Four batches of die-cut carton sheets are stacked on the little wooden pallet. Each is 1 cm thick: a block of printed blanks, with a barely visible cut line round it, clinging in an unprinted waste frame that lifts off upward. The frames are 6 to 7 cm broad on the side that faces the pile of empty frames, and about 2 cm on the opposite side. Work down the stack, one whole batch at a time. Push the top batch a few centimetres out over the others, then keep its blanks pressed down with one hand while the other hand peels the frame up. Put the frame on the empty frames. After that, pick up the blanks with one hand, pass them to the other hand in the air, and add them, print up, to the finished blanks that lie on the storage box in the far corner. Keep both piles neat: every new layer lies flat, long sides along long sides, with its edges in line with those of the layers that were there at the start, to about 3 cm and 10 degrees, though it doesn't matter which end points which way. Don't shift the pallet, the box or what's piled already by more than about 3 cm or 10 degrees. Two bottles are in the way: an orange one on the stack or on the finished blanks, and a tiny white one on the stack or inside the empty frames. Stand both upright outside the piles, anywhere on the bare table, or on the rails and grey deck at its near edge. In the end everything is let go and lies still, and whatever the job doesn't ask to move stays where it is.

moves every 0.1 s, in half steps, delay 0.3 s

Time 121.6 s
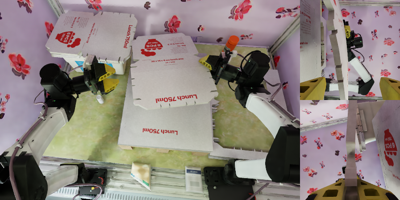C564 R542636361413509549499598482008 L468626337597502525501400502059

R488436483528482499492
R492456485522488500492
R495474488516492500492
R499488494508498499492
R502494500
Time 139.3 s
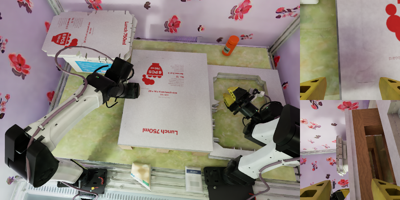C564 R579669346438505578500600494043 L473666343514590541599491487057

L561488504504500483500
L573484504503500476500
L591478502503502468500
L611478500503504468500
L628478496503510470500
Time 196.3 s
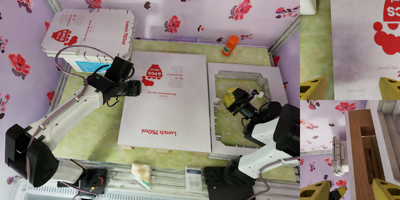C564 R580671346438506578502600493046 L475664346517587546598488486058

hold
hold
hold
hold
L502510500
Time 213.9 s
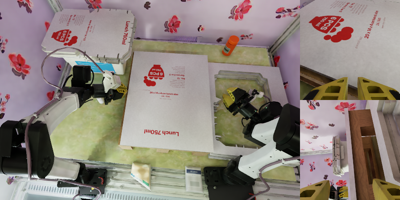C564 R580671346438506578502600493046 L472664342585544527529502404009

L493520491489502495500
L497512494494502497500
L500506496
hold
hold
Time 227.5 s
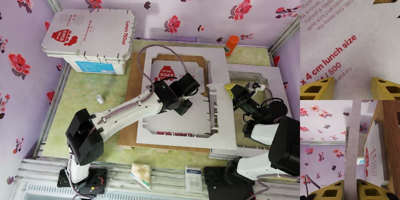C564 R573656345433498574500600503009 L530669330532589532570501429039

R514510499496494500491 L514360541536496464500
R512512501496496502491 L515362543536496464500
R508532499492498503491 L494368543528484465500
R510550499488496501491 L472376543521470470500
R508564497486496499491 L450382543517460470500
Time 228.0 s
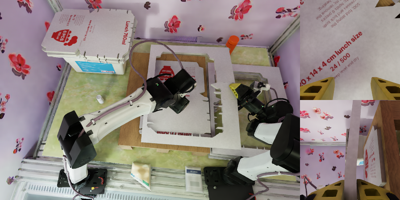C564 R577655346433497574501600504009 L526662330533588534571501429039

R504572498486498497491 L440390543515454470500
R498580498484496500491 L436398541515450470500
R496584496482496500491 L434404543517448472500
R493572495484496502491 L432410545517448474500
R493560493486496499492 L433414547520448476500
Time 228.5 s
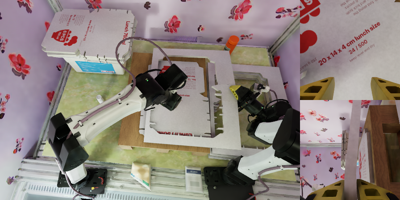C564 R579661346433500574502600501009 L516659331528590533580497440039

R493548493490496499538 L431416548520446478500
R493540493492498499538 L431418548522446480500
R514536499492506499526 L431420548522448480500
R537538504490516501500 L427424548524448481500
R555538510490526501500 L453424547528460481500
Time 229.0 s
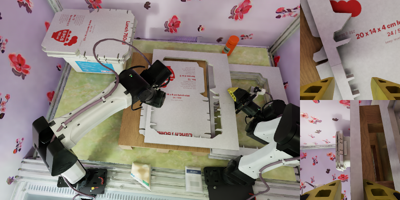C564 R580668347433504574502600497032 L499658331517594529593494464039

R566538515490530503500 L481422546534472480500
R558528516491530495500 L503424546536484480500
R550518517491530487500 L511424547538488480500
R538506516489526473510 L511422549538488480500
R530496515488524461510 L511422549538490480500
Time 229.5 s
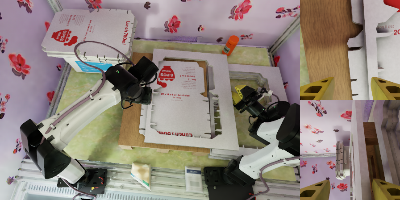C564 R589668349442504582503600497045 L488658331509596527599495484039

R524500514483520456511 L513428547536492482500
R517520510475518454507 L517440544532494482500
R509540507467514455509 L523458542527496485500
R496550504461510456506 L526472539521498486500
R486552499461504454508 L526482533515500488500
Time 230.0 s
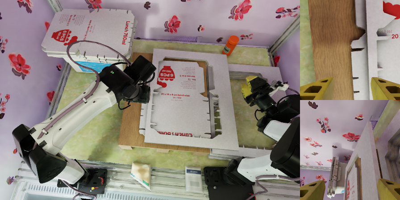C564 R598657354459509591524597501059 L486653332510594533599494487039

R479554496459500452505 L523484526511500489500
R475556493459496450507 L518488518507500491500
R471558489458494448500 L513492513505500493500
R466560485460492446506 L509496507
R462558482460490446500 L506498503
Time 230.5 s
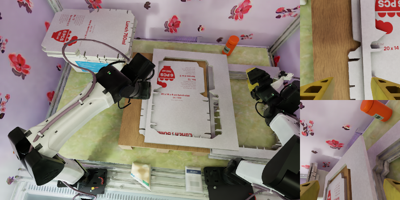C564 R599654358471529591550586489071 L487649335513590541599491488039

R462556482462488444505
R462554482464488443500
R464552480466486443505
R465550478466484443500
R470546479466484441505
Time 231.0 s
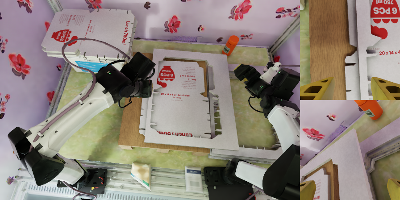C564 R592656361480549585574565481080 L489648337515589543599489488039

R472544479468482441500
R483546476471486455500
R487554475469486457500 L500504498
R489558475468488459500 L500504498
R486554477470486459500 L500504498
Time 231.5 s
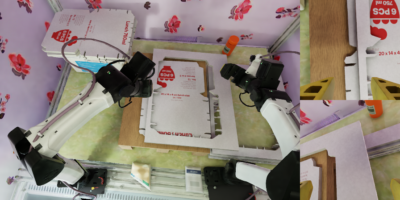C564 R583656363489560579591538483086 L489648337515589543599489488039

R486554479471486469500 L500504498
R492558477471488469506 L500504498
R492558479468488467506 L500504498
R484556480470484465500 L500504498
R484554480470484467500 L500504498
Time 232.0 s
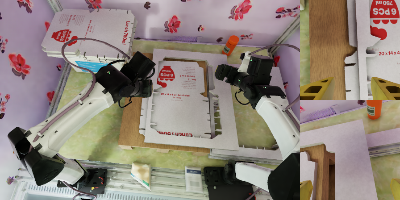C564 R581656363498565576597520485088 L489648337515589543599489488039

R492554477471488473500
R497554476474490479500
R501552476474492485500
R499552476476492486500
R497552476477492488500
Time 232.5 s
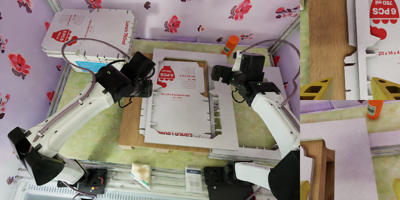C564 R578657363503568573599508488092 L489648337516589543599488488039

R497552476477490488500
R497546476479492490500
R498534480483494494500
R499520486490496497500
R499512492494498499500
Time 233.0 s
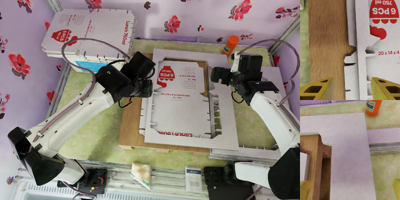C564 R578660362505571570599503490092 L489648337516589543599488488039

R500508496
hold
hold
hold
R498518504
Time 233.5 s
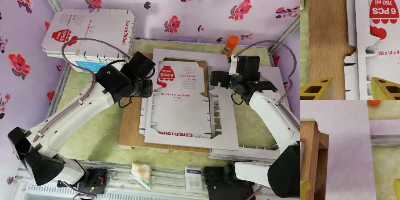C564 R578663360505575566600500492092 L489648337516589543599488488039

R499536510500498502500
R499550510
R499552510
R499544510508498501500
R499536514510498501500
R500520516512498501460
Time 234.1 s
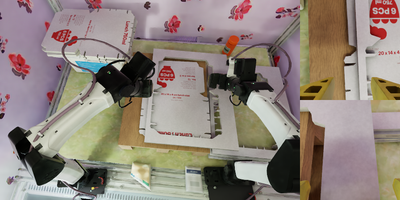C564 R578670360505578563600499493092 L489648337516589543599488488039

R498508518510498501460
R499504514508500501460
R501500512508500501460
R501500512508500501460
R501500512508500501460
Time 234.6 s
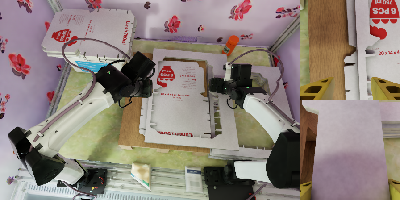C564 R578676360504577563600500493070 L489648337516589543599488488039

R501486510504500500490
R501472510
R501438510498500500490
R501404510494500501490
R501374508490500501490
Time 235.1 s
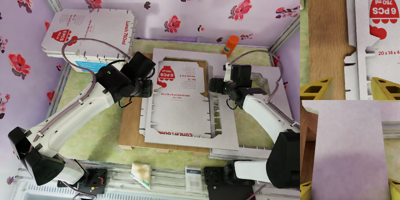C564 R578676360504577564600500494070 L489648337516589543599488488039

R499356506492500505490
R494376501495500507490
R491406491495500509490
R492448481493502509490
R492468481493502511490
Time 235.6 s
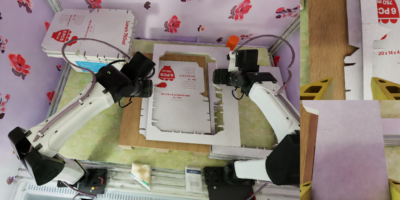C564 R579662363507580560600496495070 L489648337516589543599488488039

R491468489499502510490
R490458499505502510490
R490450505511502511490
R491446507513502511490
R489450507513502511490
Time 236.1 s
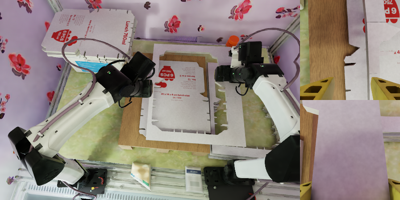C564 R579659360507584553600495495070 L489648337516589543599489488039

R490462505509500511490
R490474499507500509490
R493482495505500508490
R495486494
R498488496
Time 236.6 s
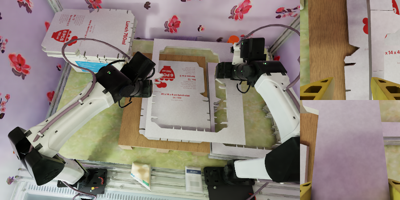C564 R578655362506583556600497494070 L489648337516589543599489488039

R498492498
R496498500
R496500500
R496500500
R496500500
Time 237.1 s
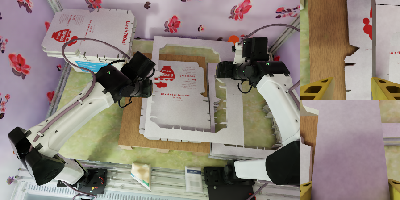C564 R578653361505582557600499494070 L489648337516589543599489488039

R496502500
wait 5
R506502499
R516504498
R544506495
R568508495
R586512493
R594516492499494490490
R594520492497490488490
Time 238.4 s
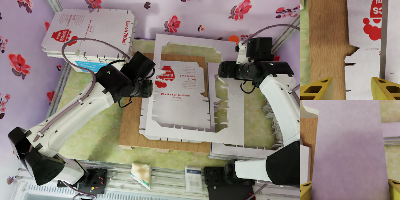C564 R582652361503582558600503492069 L489648337516589543599489488039

R562520497497488488490
R562524499497486488490
R568526501495488488490
R584530499495488490490
R577532502493492489490
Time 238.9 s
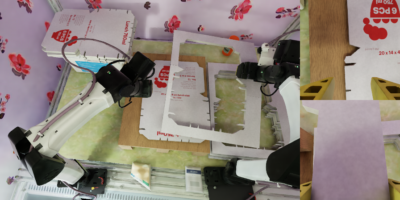C564 R598651359503581559599505488069 L489648337515589543599489488039

R579534506491490491490 L502504500
R579532510491488491490 L502508500
R589528509493486493490 L504510500
R577530504491490493490 L506506501
R576536500489490493490 L513510505504502498508
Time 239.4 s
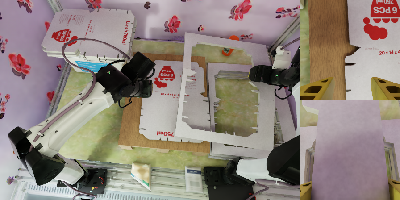C564 R611652357503580560599504489069 L488649337515589542599489488039

R574540498487488495490 L517518506504502498508
R584542497488488497490 L521526508506502495500
R570544493486490497490 L522516514507500493500
R571548486484492500490 L528514515509500493506
R569552485482490502490 L532514515509500491506
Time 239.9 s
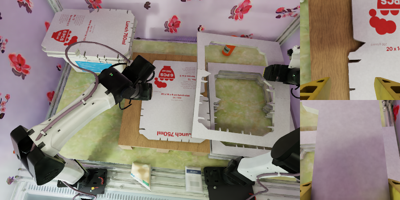C564 R627651358505578563599502490069 L487654335513591539599491488047

R579552486484488504490 L534522513509502491500
R565554483482490504490 L530516513509500493500
R545582473482492502490 L532518515509500493506
R525608469480490502490 L534520517511500491506
R515616470480490502490 L532520515511500491500
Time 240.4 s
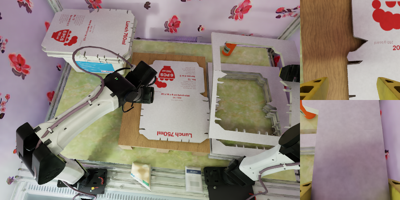C564 R643651358507576564599500490069 L488660335512592538599492488052

R509632469482490502490 L528516515509500493500
R511638467484492498490 L528504517511498491500
R509624471486494497490 L526498517511498491500
R505608475489494495490 L524494514509498493500
R508590483493494495490 L522490514509498493500
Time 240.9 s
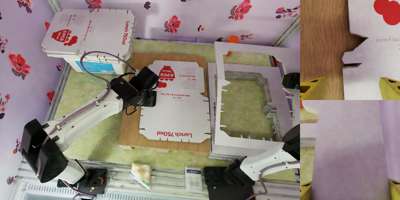C564 R648661354506578563600499491069 L490667335513592538599492487058

R510590483497494494490 L520488514509498493500
R508588481500494496490 L518486514509498493500
R504590481500494498490 L518486514509500493500
R502590484502494500490 L517486512509500493500
R501576486500494500523 L515488510510500495500
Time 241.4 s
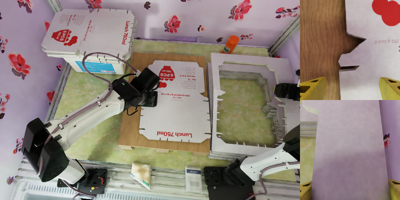C564 R648674351508577563600497492069 L491668335513591538599491487058

R499564488496494502523 L511490509508498497500
R499556490492494503521 L505494506
R500564482484498500500 L498496504
R501572474480500500500 L498498502
R501574472478500500500
